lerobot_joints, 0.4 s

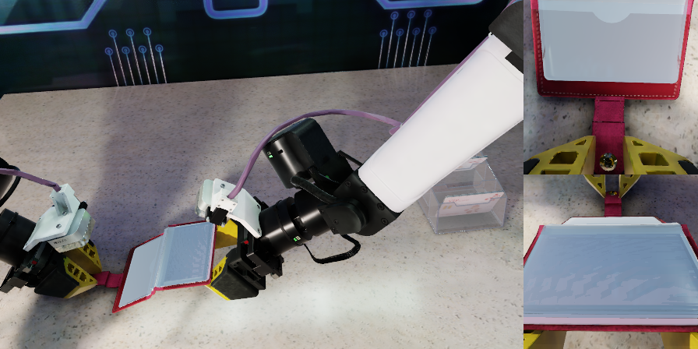R joints 44 106 43 20 -35 -28, 228 51 41, 3 83 -56, 100 -4 -2, 60. L joints 7 102 46 -44 43 103, 239 219 19, -5 -69 -72, -100 5 1, 20. Camera -125 -4 495, 75 -3 -66, -7 -100 -4
{"right_j1.pos": 43.8, "right_j2.pos": 105.7, "right_j3.pos": 42.9, "right_j4.pos": 19.8, "right_j5.pos": -34.7, "right_j6.pos": -27.6, "right_grip.pos": 63, "left_j1.pos": 7.0, "left_j2.pos": 101.5, "left_j3.pos": 45.8, "left_j4.pos": -43.6, "left_j5.pos": 43.2, "left_j6.pos": 102.6, "left_grip.pos": 21}

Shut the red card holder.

{"right_j1.pos": 43.7, "right_j2.pos": 105.7, "right_j3.pos": 42.7, "right_j4.pos": 19.9, "right_j5.pos": -34.6, "right_j6.pos": -28.0, "right_grip.pos": 63, "left_j1.pos": 7.0, "left_j2.pos": 101.5, "left_j3.pos": 45.8, "left_j4.pos": -43.5, "left_j5.pos": 43.6, "left_j6.pos": 102.8, "left_grip.pos": 14}
